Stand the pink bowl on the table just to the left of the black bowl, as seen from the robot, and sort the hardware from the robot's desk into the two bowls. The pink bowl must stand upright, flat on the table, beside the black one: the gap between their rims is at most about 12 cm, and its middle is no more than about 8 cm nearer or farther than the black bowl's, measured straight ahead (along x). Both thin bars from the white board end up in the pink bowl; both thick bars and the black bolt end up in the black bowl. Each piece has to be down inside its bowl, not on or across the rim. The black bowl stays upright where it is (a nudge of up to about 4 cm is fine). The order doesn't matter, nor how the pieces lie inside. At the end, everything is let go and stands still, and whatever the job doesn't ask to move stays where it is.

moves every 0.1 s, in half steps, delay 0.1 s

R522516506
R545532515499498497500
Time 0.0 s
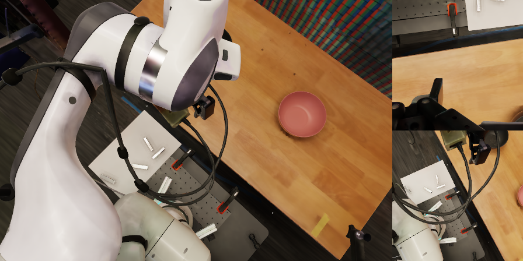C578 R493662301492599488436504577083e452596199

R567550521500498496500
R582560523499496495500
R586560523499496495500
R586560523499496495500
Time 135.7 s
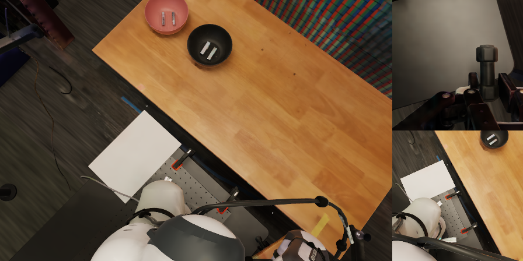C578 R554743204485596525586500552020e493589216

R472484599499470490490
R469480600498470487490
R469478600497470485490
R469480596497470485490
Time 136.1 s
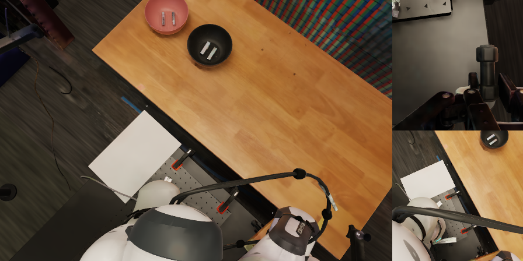C578 R551741218482596523576499565020e489588219

R470480594497470485490
R472482595497472485490
R473484593498472483490
R475484594500472484490
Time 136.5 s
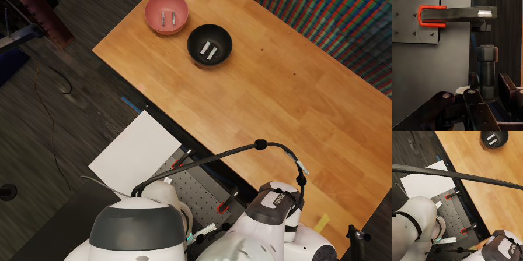C578 R548739232481596519564498577020e482588220

R473484593500472484490
R475484594500474484490
R476486592502474485490
R476486592501472487490
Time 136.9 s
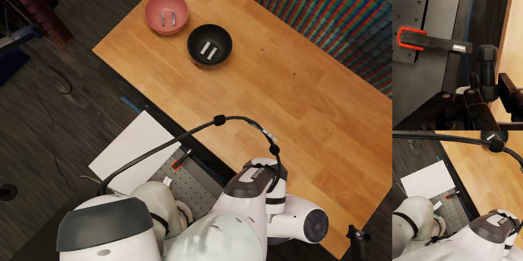C578 R544736247481597516551496586020e476588221

R475488590501472487490
R477488591501472487490
R480486593503472488490
R484486595503474488490
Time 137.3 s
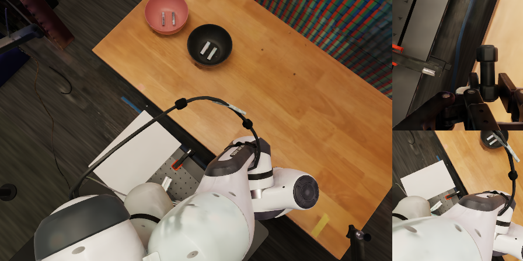C578 R540735261482598512536495593020e474588222

R485486596504474489490
R487488597503472490490
R486490599502472492490
R486494599501472494490
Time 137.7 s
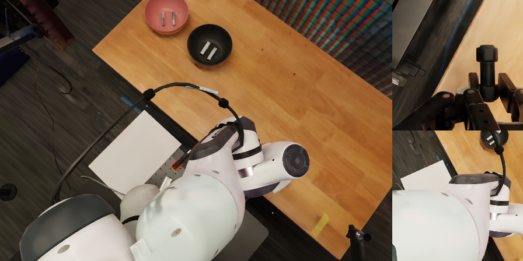C578 R536732277484598509518494598020e474588224

R485496600500472496490
R485498600500470496490
R485500600498470496490
R485502600498468496490
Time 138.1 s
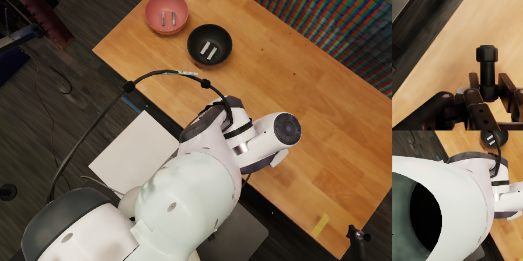C578 R534730290485599507505493600020e476588227

R483502599497468498490
R481504600496468500490
R481504600495468501490
R482504601495468501490
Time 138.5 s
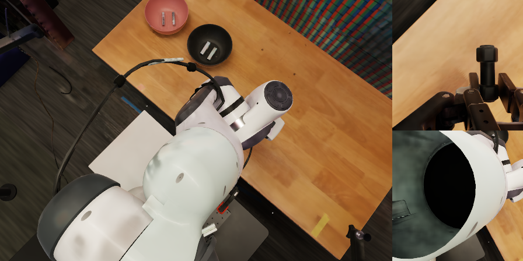C578 R531729304486599503488495599020e481588233

R482504601496468502490
R481506603496468502490
R480506602495468504490
R478506603494468503490
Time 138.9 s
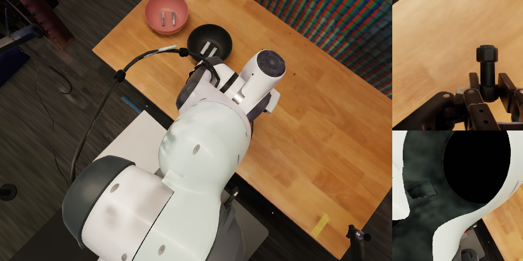C578 R528729318487599499472498596020e487590240

R477506605495468504490
R478506608495468504490
R476506607494468506490
R477506610494468506490
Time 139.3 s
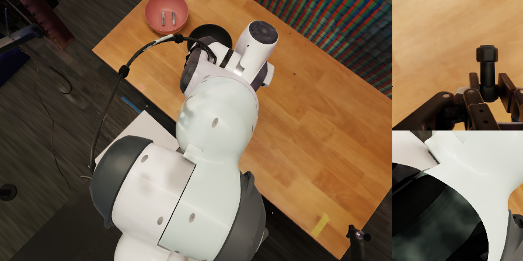C578 R525728332487599493456500590020e494593248

R477506610494468506490
R476506611496468507490
R474506610495468509490
R474506610495468509490
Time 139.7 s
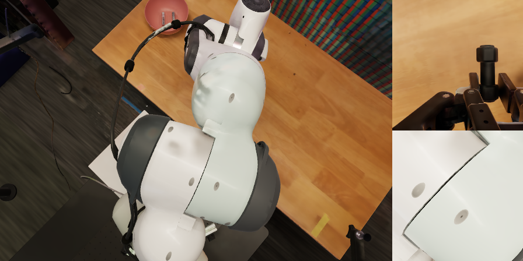C578 R522728346487598488443503582020e500599257

R475506613497466510490
R475506613497464510490
R475506613496462511490
R475512613496464511490
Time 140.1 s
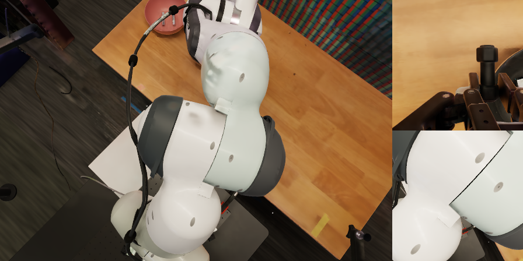C578 R519728360488598483431504572020e505606267

R474520615497464512490
R475538609497468512490
R478554601497470512490
R483548576498478511490
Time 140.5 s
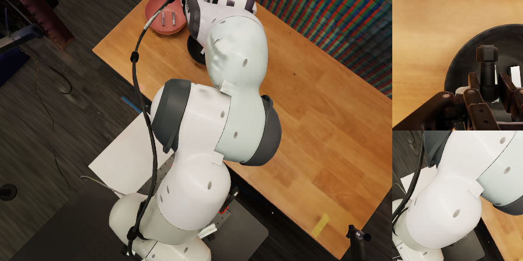C578 R516730373488597478421504561020e508617278

R488554560501484510490
R492550544502488508490
R495546536503488506490
R495530527501490505490
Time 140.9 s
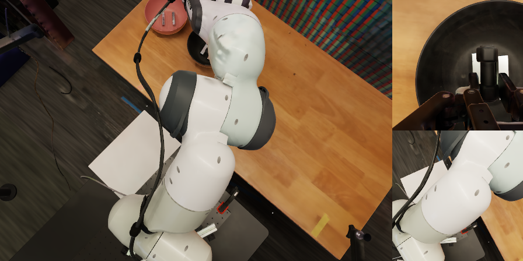C578 R514738380487596476417503556020e509627285

R493526524502492504490
R492524521502492504490
R493524519502494504490
R493522517502494504490
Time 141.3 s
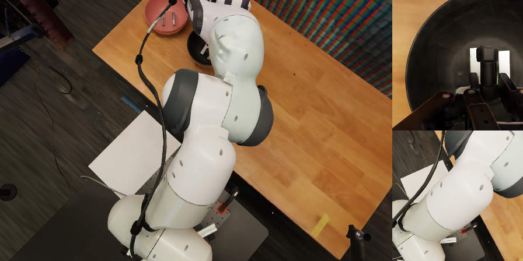C578 R514743382487596475417503555020e509631288

R494522515502494504490
R494522515503494502490
R493518517505494503490
R494516518505494503490
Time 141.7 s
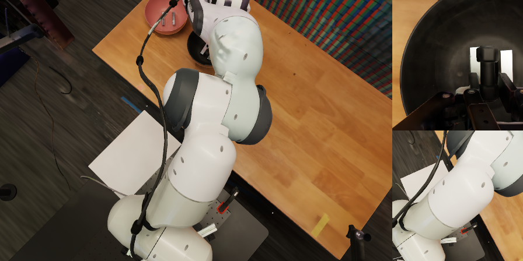C578 R514746382487596475417503555020e510634289

R493514519505494503490
R493510519505494503490
R494508518505494503490
R494506518505494503490
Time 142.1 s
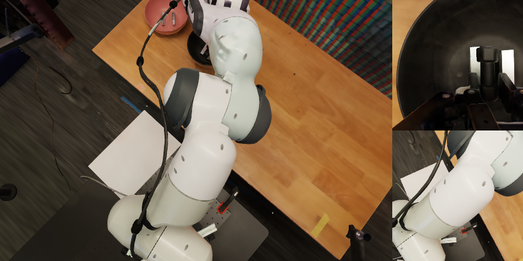C578 R514747382486596474417503555020e510635289

R495504516505494503490
R494502515505494503514
R495502513505496503512
R494502510505496503512
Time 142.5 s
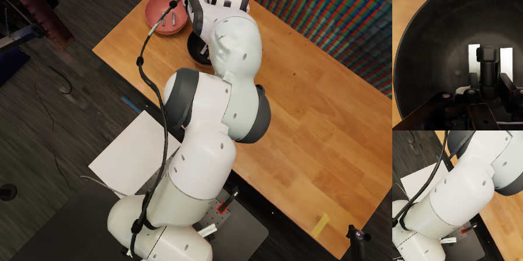C578 R514747383486596475415502553028e510635290

R495504509503498502505
R497504505
R496502502
hold
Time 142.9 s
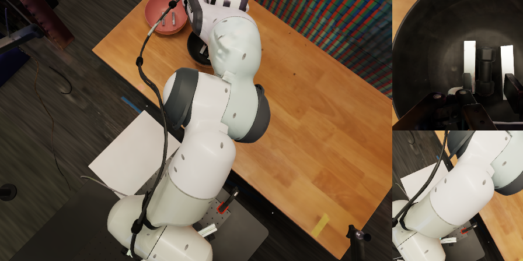C578 R514748384486596476415501552033e509636290

hold
hold
hold
hold
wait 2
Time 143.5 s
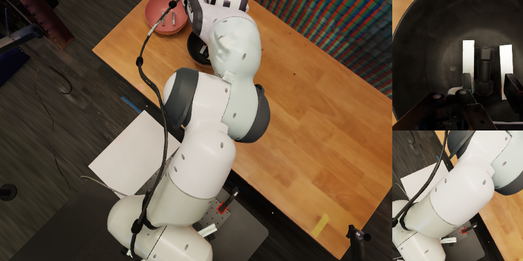C578 R513748384486596476415501553033e509636290

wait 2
R501484498
R501470498
R501444498
R500422493
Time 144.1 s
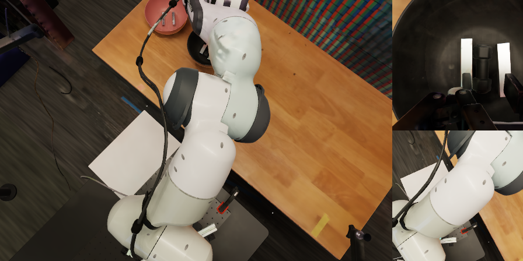C578 R514746386486596477415500553033e509635290

R498390487497500501528
R497368485496500500528
R497366482496498500524
R498374480496498500515
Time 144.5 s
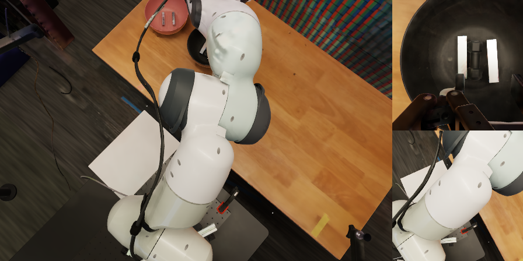C578 R514733387486597478416500553050e508630288

R499416478495498501506
R500454477
R501484479
R501496479
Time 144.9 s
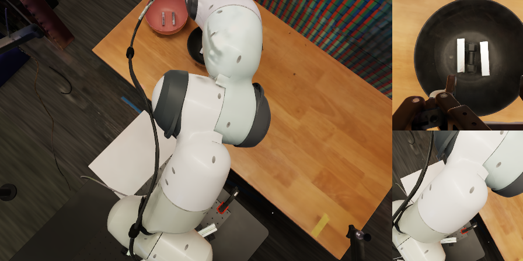C578 R513720387487597479415500553060e506625285

R500498481
R501498482
R501498487
R501498491
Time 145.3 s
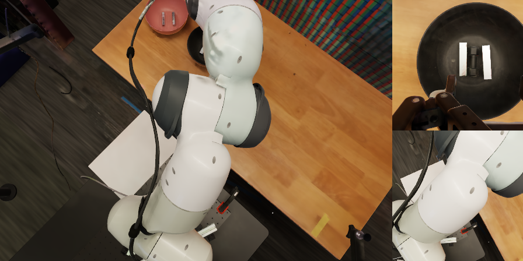C578 R514720385486596477415500553060e506625285

R499498495
hold
hold
hold
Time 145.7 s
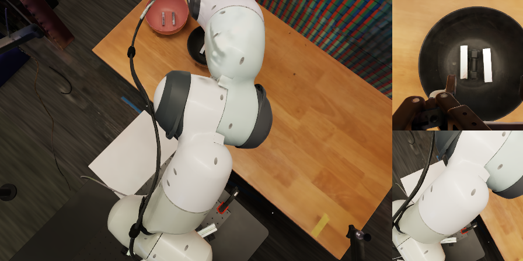C578 R513719384485596476415500553060e507625285

hold
hold
hold
hold
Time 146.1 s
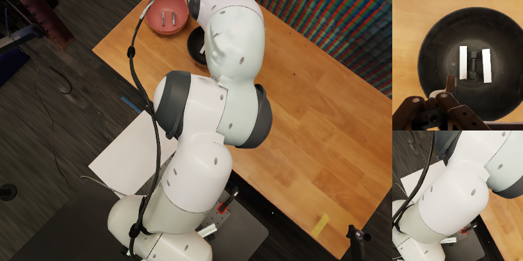C578 R513720384485596476415500553060e507625285

hold
hold
hold
hold
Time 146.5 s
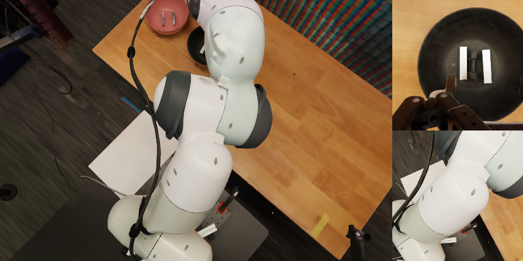C578 R513720384485596476415500553060e507625285

hold
hold
hold
hold
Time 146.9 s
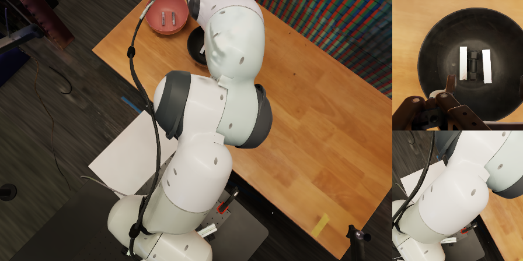C578 R513720384485596476415500553060e507625285

done
